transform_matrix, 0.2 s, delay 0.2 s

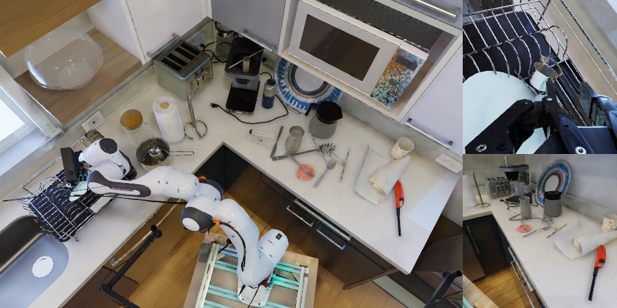R 907 -142 243, 70 16 -69, 49 -82 31, 32. Camera 56 276 1502, 13 -48 -87, -97 -25 0
matrix: 0.514 0.492 0.702 0.907 0.555 -0.815 0.165 -0.142 0.653 0.305 -0.693 0.243; gripper: 0.032

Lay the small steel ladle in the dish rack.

matrix: 0.273 0.806 0.525 0.802 0.904 -0.401 0.146 -0.219 0.328 0.435 -0.839 0.259; gripper: 0.027
